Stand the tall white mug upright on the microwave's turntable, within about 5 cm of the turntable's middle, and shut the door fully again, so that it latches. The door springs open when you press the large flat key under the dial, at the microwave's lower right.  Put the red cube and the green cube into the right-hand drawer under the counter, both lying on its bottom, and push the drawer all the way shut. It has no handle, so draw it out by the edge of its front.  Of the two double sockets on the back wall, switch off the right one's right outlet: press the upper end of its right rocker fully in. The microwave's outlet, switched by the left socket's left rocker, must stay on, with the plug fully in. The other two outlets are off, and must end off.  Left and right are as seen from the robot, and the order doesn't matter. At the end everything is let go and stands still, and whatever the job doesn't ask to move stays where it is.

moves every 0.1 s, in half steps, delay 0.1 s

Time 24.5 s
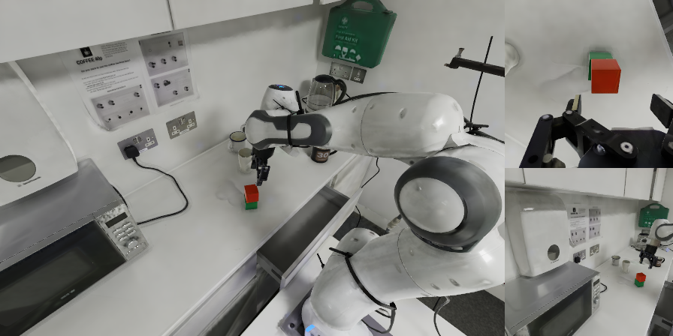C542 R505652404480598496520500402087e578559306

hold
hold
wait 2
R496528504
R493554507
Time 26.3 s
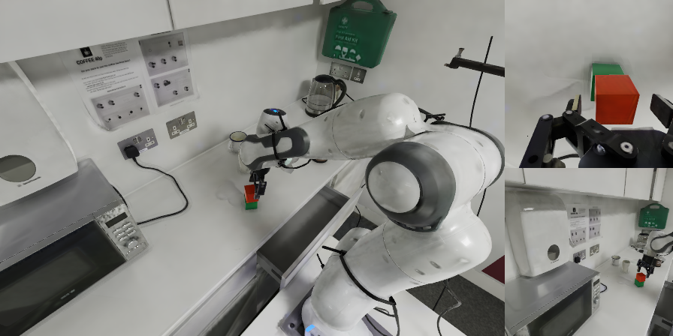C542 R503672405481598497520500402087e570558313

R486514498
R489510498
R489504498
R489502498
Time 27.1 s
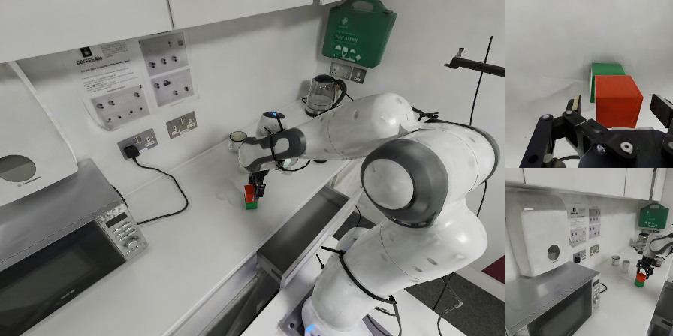C542 R502674405480598496519500402087e569558315

R496500502
hold
hold
hold
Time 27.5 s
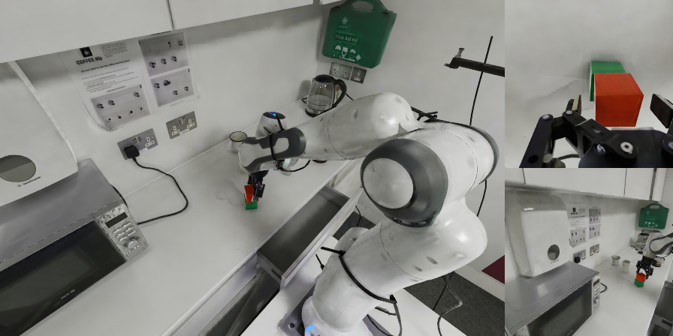C542 R502674405479598495519499402087e569558315

hold
R500498503501500499460
R499498501501500499460
R500498500500500500460
R500500500500500500460
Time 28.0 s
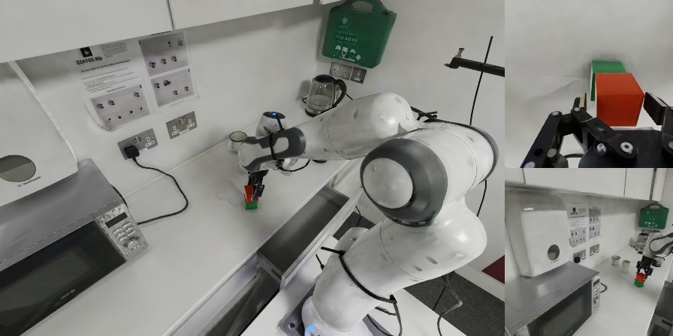C542 R501674405479598496519500402069e569558315

R500500500500500500460
R501500499500500500460
R501500499500500500460
R501500499500500500460
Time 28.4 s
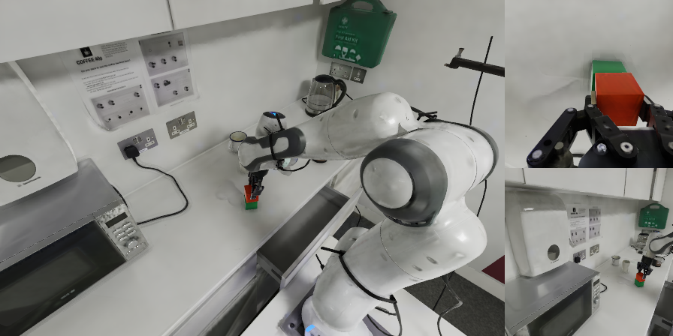C542 R501674405479598496519500402050e569558315

R501500499500500500460
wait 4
R501472499
R501444499
R526412505
R553388505
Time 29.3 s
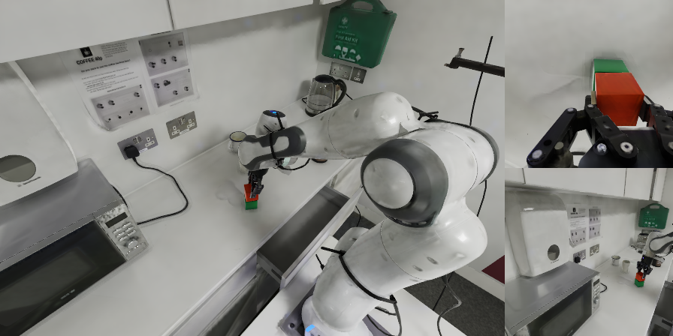C542 R501672406479598496520500402050e570558314

R554408501
R542436496
R526466489
R517486488
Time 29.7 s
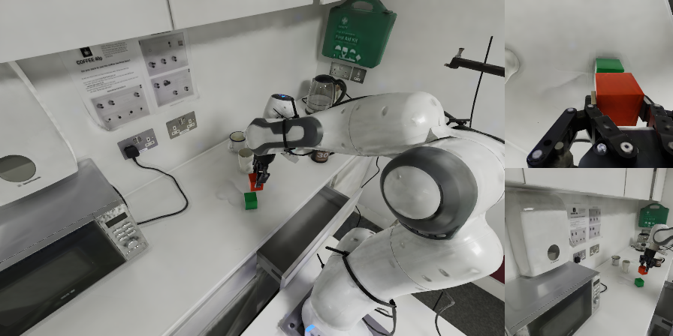C542 R506660408477597496520501402050e575559310

R512494490498502493490
R512496490498502493490
R510494493
R505492494
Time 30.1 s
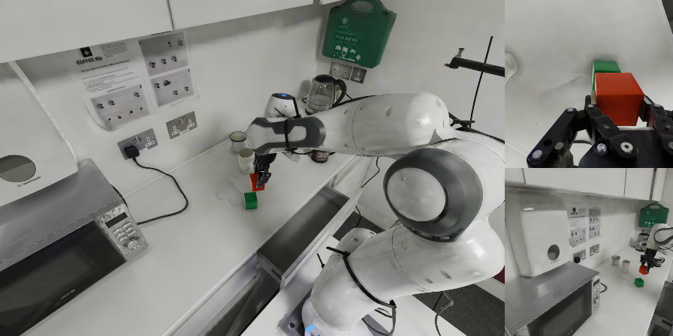C542 R507660407479598496520500402050e576559309

R503492497
R501494499
hold
hold
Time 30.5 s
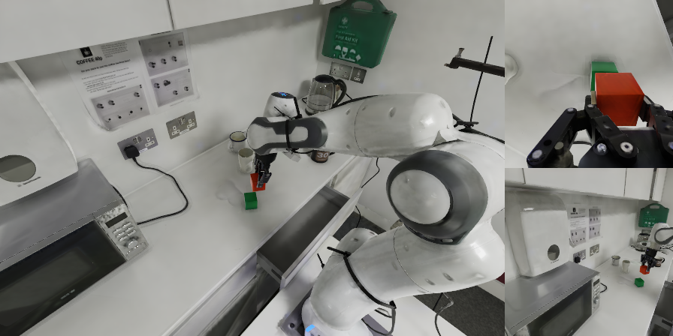C542 R508659406480598496519500402050e576559308

hold
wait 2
R533510517500512500490e503500497
R621530552500544500490e511502488
R741558581501586499490e522506477
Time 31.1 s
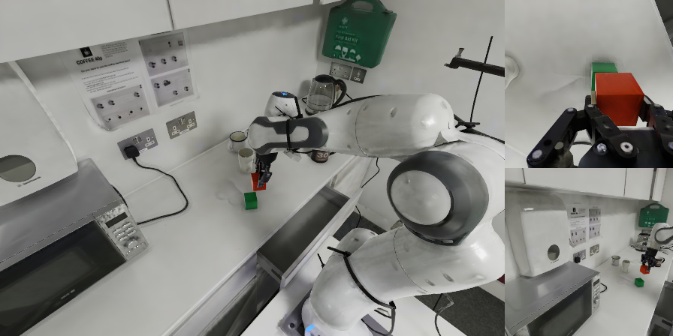C542 R508659406480598496518500402050e576559308

R715556568503576500490e522506479
R774574549503596503490e527508465
R793580510504610504490e526510454
R719562498506586505490e523510461
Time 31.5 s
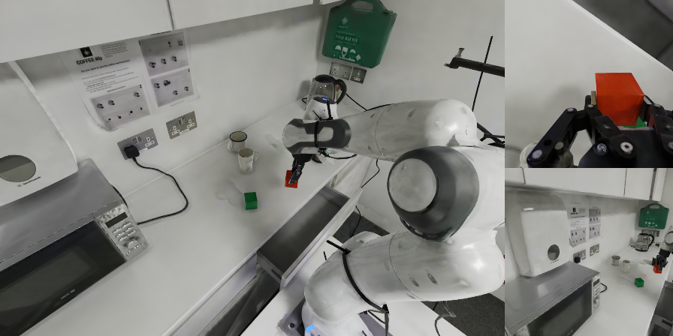C542 R548667417483599504472499404050e579560305

R708560472506584505490e521510454
R643544469507566507490e518510460
R585530478507544504490e513508471
R536516490507524504490
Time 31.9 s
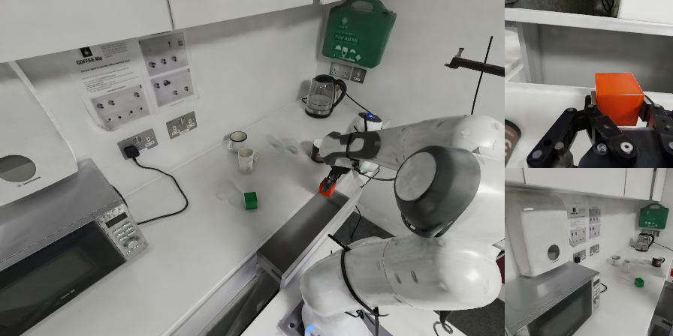C542 R579675414486598510438499422050e580561300

R504506501506510503490
R493502507506504503490
R493502507507502501490
R493502507507500501490
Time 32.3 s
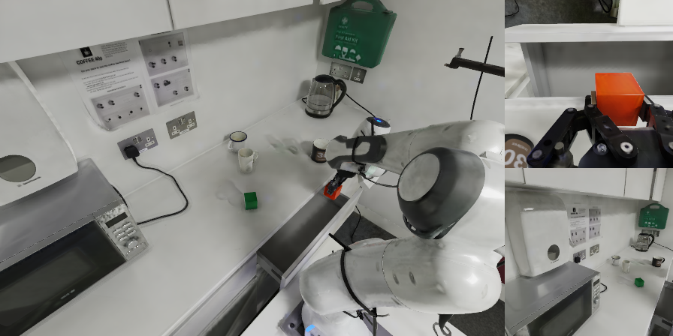C542 R584677412486598512430498428050e581561298

R495502506
R494502503
hold
hold
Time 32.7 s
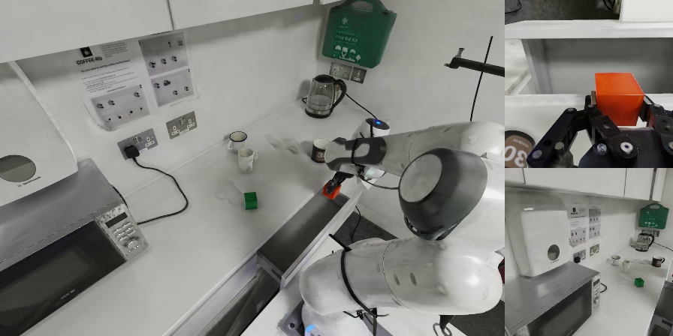C542 R583677413485598514430500428050e581561298

hold
hold
R501530501
R499560501
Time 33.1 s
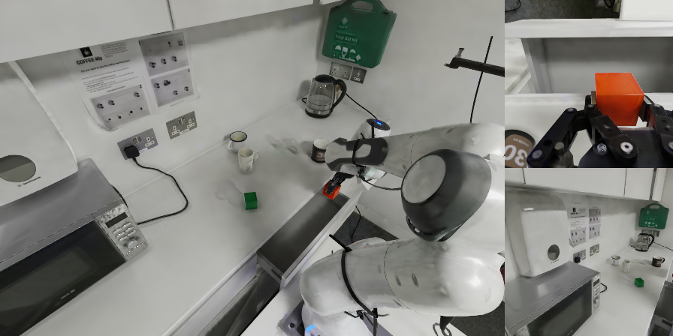C542 R583677413485598515430500429050e582561298

R499558501
R501576501
R505586507
R506600508
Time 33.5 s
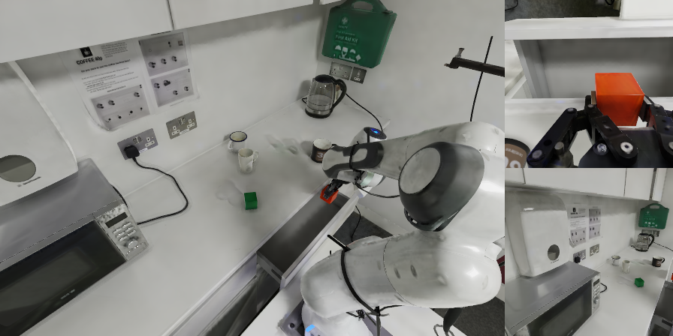C542 R582685412484597516429500429050e582561302

R512584508
R517588508495498493490
R517590511495498493490
R517600511498498493490
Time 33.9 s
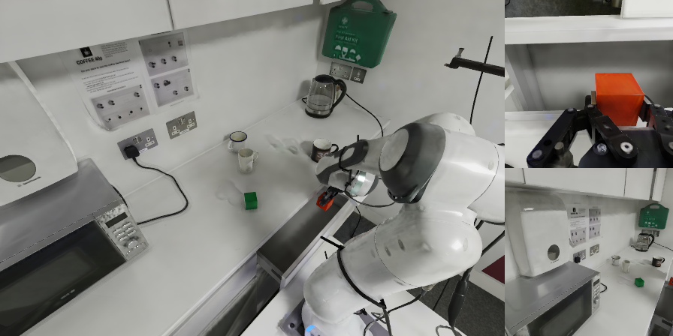C542 R580696413481597516429498430050e578560314

R524584509497496489490
R533586514498496485490e312528656
R536590523501494482490
R534600526499492483490e331566660
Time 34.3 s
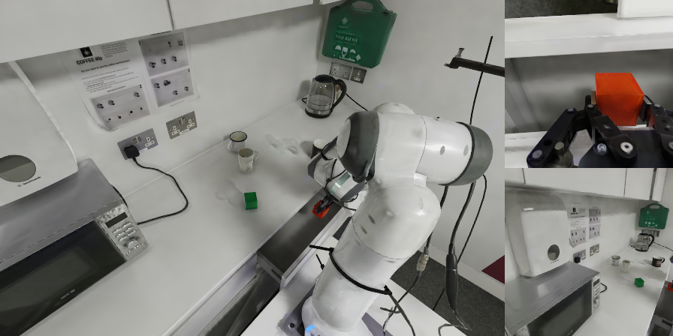C542 R578708411479596516428495431050e565560330

R525588520497492486490
R519592518494492489490
R515586519497494494490
R508580521499494499490
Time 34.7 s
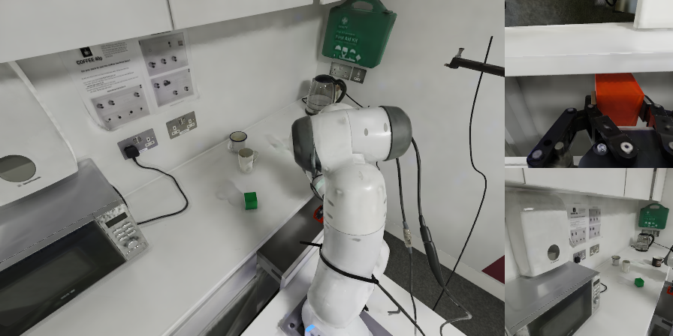C542 R580719412485598515428500430050e548566346

R508572518
R505564518
R502556515
R499550516
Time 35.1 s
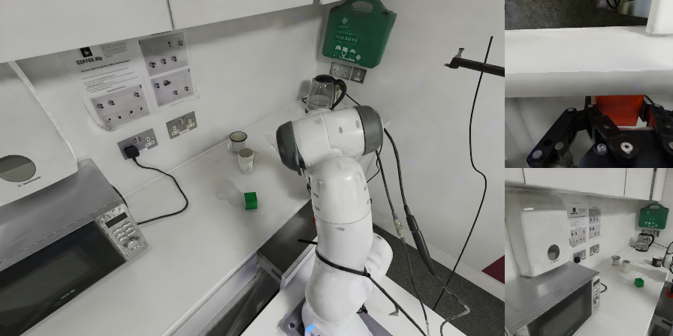C542 R581726413486598514429500430050e543572354

R499546513
R498538511
R498538511
R496538510
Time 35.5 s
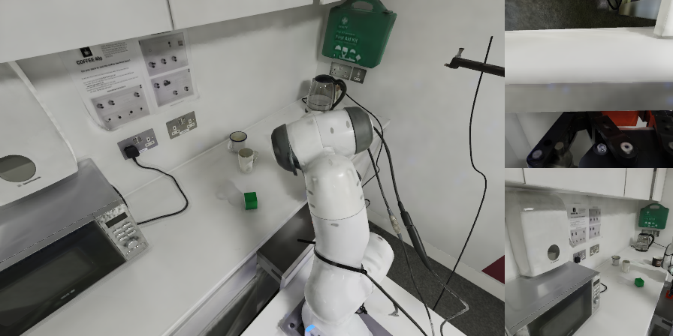C542 R582730414487598514429500430050e540576358

R496540510
R498538509
R496534507
R496528507
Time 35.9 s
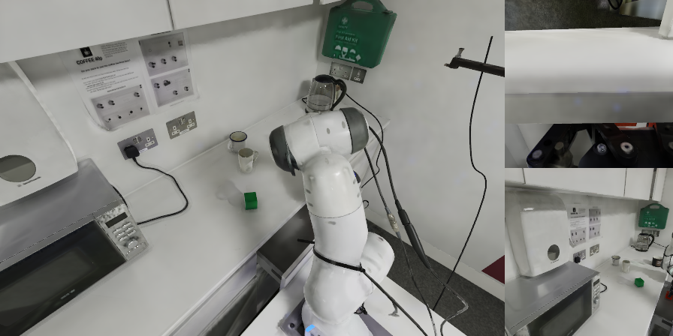C542 R582732414487598514429500430050e539577360

R496524507
R496522507
R496522507
R497520506
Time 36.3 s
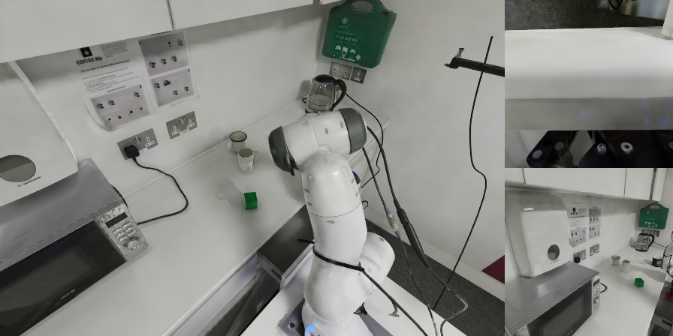C542 R581733414486598514429500429050e539578361

R500514503
R500508503
hold
hold
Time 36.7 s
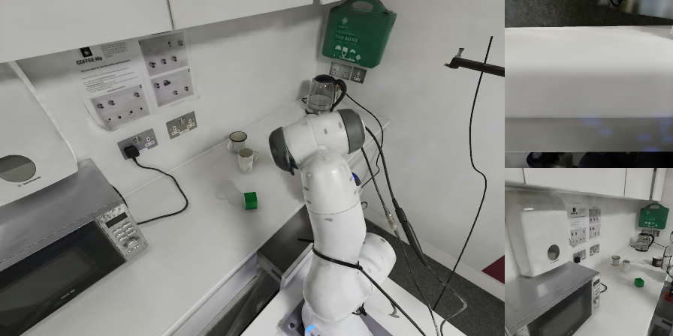C542 R581735415485598514430500429050e540580363

hold
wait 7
R499502499500500500522
R499502499500500500522
R499502499499500499522
